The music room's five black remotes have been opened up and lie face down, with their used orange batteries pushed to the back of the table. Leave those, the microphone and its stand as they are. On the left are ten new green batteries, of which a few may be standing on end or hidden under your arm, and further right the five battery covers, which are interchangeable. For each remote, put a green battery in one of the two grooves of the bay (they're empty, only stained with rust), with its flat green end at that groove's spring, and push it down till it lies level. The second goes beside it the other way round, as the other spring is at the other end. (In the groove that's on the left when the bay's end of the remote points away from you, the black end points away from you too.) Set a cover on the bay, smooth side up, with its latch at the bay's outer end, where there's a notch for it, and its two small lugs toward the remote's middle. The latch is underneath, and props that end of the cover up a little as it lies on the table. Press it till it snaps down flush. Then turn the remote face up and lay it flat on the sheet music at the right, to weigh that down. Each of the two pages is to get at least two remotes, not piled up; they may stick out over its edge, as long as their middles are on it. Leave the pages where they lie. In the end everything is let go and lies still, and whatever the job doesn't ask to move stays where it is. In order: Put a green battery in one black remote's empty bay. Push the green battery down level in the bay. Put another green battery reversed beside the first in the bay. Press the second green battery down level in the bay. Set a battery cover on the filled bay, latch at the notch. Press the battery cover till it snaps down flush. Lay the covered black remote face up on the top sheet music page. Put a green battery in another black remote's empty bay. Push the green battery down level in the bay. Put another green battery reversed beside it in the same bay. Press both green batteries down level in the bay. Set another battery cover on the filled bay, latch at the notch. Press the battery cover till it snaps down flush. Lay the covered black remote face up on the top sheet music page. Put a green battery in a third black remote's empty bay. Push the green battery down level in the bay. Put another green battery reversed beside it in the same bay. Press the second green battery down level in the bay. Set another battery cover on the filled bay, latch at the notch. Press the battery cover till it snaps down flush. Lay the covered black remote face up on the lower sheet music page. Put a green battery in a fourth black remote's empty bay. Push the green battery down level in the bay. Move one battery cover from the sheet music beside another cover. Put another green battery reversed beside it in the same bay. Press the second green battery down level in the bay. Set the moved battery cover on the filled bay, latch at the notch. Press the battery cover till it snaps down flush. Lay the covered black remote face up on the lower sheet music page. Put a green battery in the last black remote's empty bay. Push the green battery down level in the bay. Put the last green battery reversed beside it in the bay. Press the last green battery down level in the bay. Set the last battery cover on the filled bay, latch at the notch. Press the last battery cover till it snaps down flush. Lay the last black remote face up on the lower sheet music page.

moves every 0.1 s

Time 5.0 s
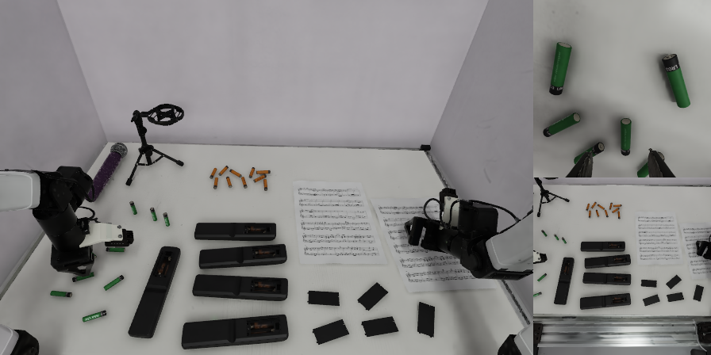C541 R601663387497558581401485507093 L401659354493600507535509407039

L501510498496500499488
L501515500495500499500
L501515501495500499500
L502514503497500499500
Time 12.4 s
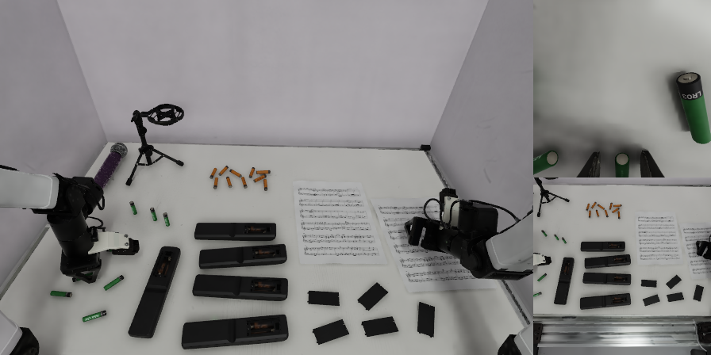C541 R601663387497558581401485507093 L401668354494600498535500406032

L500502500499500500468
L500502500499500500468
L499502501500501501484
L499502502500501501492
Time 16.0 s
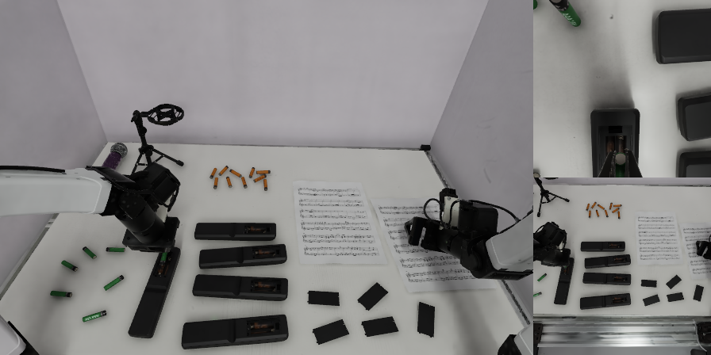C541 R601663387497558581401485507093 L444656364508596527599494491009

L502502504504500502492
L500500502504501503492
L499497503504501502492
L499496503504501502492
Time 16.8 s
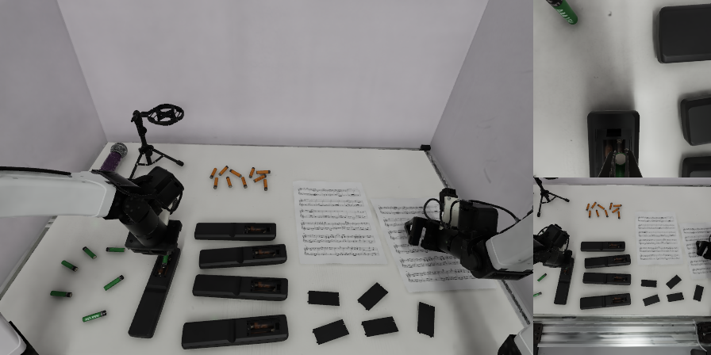C541 R601663387497558581401485507093 L444657364506596528599496490009

L500495503
L500496503
L501496502
L501496502
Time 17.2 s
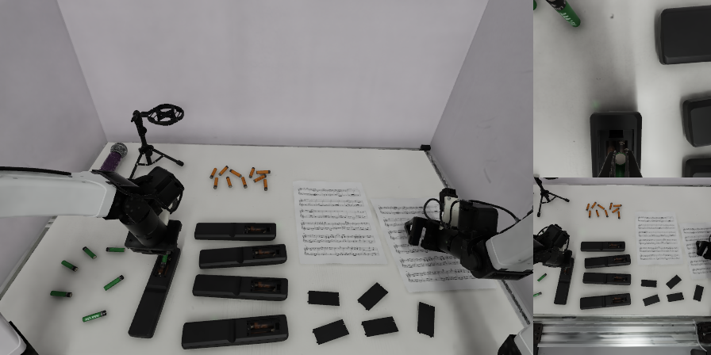C541 R601663387497558581401485507093 L443657364505596528599497490009

L502496502
L502496501
L502496501
L502496501
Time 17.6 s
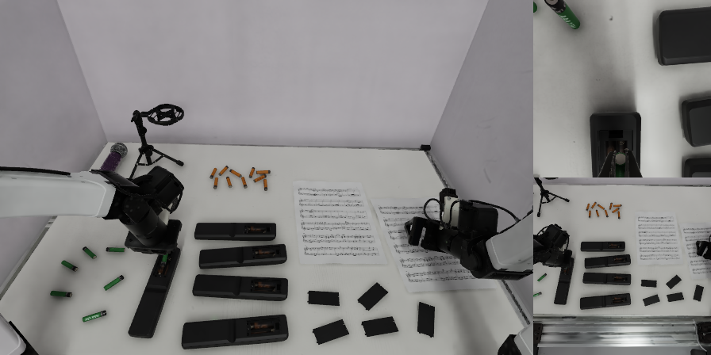C541 R601663387497558581401485507093 L444657364506595529599497489009

L501498501
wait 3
L501501500
L502502499499501500492
L501506498498501500492
L501509497497501501492
L501510497496501501492
L500513495495501502492
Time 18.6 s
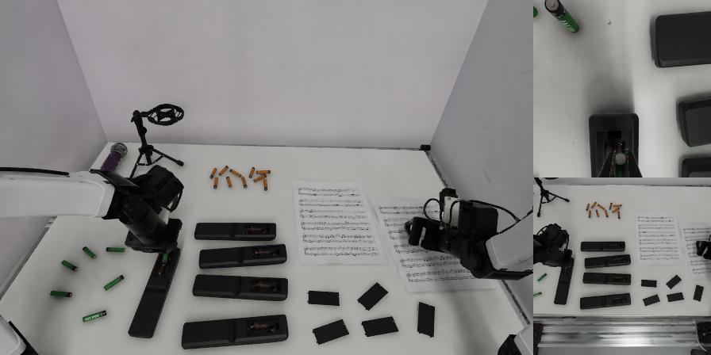C541 R601663387497558581401485507093 L444656365506595530599497489009

L500516495494501502492
L500517494494501502492
L501515495494501502492
L501513495495500501492
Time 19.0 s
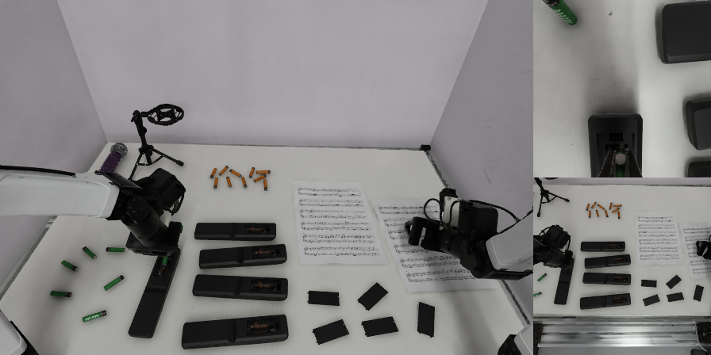C541 R601663387497558581401485507093 L444659364505596527599498489009

L501511496496500501492
L501509496496500500492
L501508496497500500492
L501508496496500500492
L501508496496500501492
L501508496496500501492
L500507497497500501492
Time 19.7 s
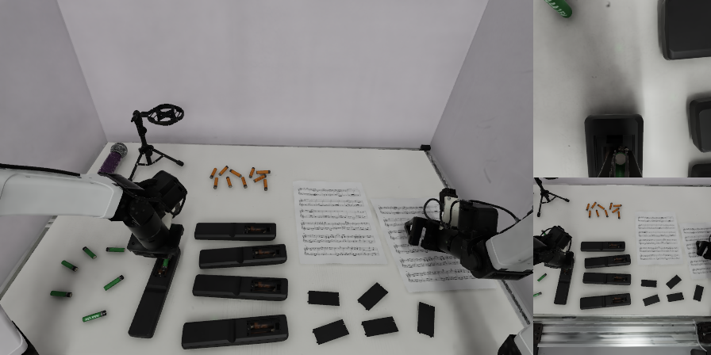C541 R601663387497558581401485507093 L444661363504597525599499489009

L500504498
hold
hold
L500500497498500499492
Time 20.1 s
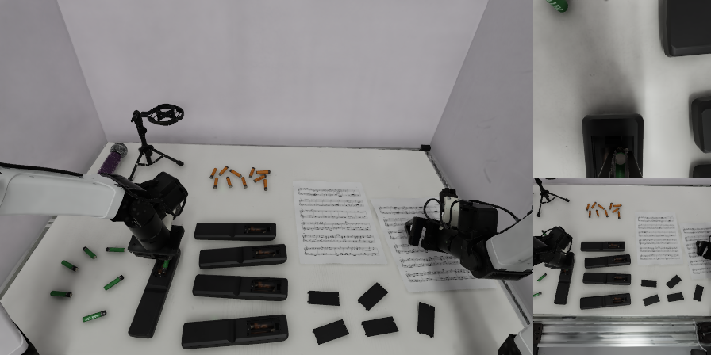C541 R601663387497558581401485507093 L444661363504597524599498489009

L500500494497500499492
L500500495
L499500496
L499499497
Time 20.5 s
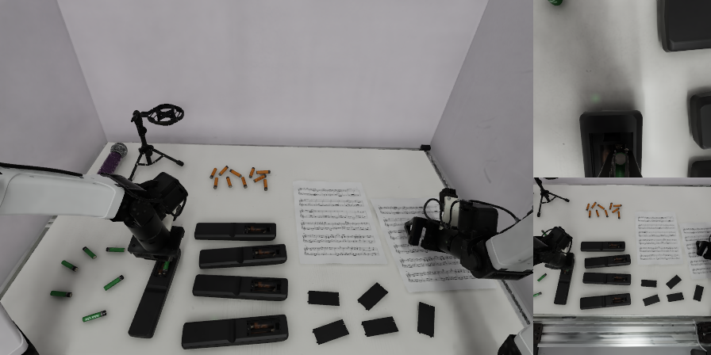C541 R601663387497558581401485507093 L444662362505597523599497488009

L499499498
L499499498499500500514
L499499499499500500510
L499499499499500500509
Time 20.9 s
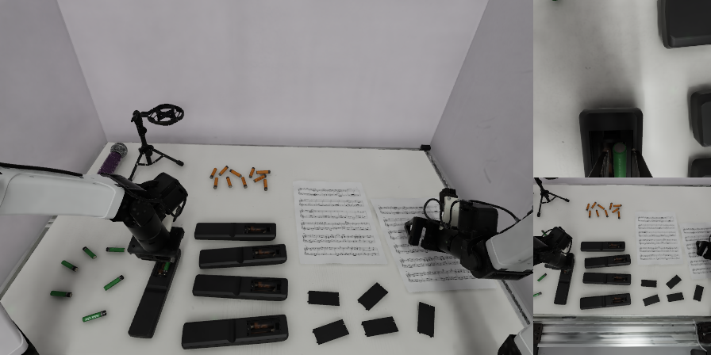C541 R601663387497558581401485507093 L444662362505598521599497488019

hold
L500498501
L500498502
L500498502
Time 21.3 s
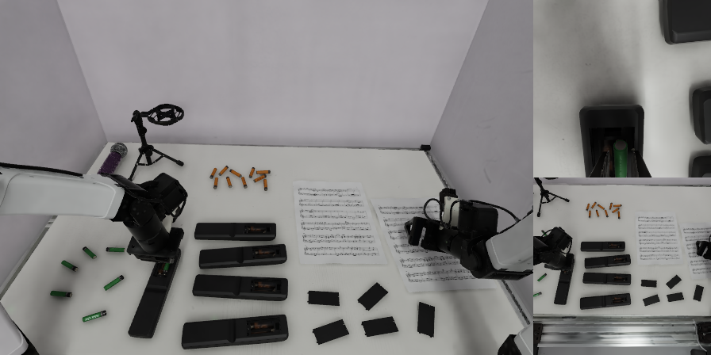C541 R601663387497558581401485507093 L444662361505598521599497488019

L502491504503499498500
L503484506506499497500
L503479506507500496500
L504475507508500495500
L503479506507500495500
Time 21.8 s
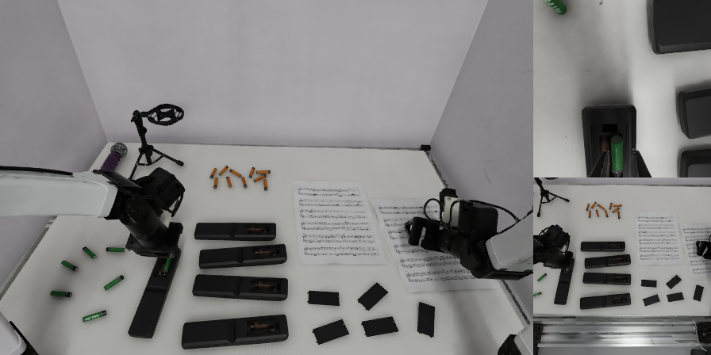C541 R601663387497558581401485507093 L445657362508596525599495488019

L502485504505500497500
L501492503504510501500
L501495502505521505500
L500495502507541512482
